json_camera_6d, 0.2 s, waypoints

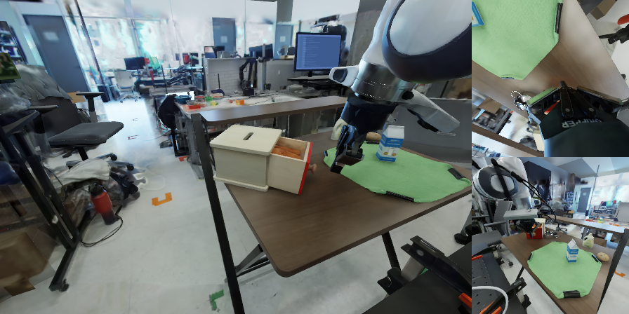R 230 24 432, -8 80 60, -38 53 -76, 0. Camera 288, -3 -89 -46
{"arm": {"position": [0.230, 0.024, 0.432], "rotation": [0.920, 0.287, -0.266, -0.384, 0.530, -0.756], "gripper": 0.000}}

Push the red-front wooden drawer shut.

{"arm": {"position": [0.220, 0.046, 0.456], "rotation": [0.920, 0.306, -0.244, -0.379, 0.538, -0.753], "gripper": 0.000}}
